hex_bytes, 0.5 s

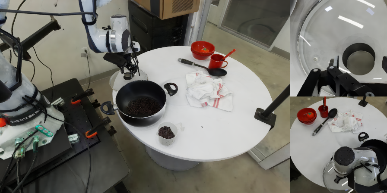R -131 586 717, 0 100 0, -82 -1 57, 75. Camera 634, -3 74 67, 100 4 0

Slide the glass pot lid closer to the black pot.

8037F6781800800800233
